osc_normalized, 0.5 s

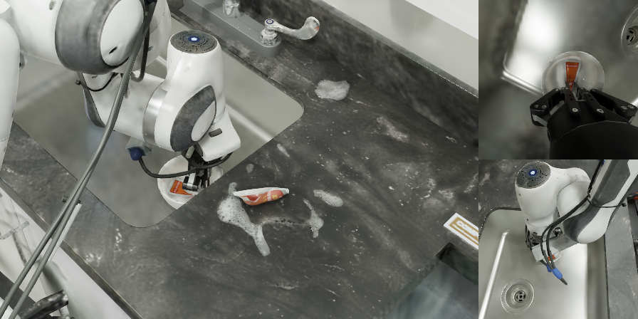R 530 111 -126, 0 0 -100, 91 42 0, 17. Camera -74 -492 924, 50 43 -75, 65 -76 0

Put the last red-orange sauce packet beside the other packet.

[0.002, -0.002, 0.598, -0.001, 0.000, 0.004, 0.99]
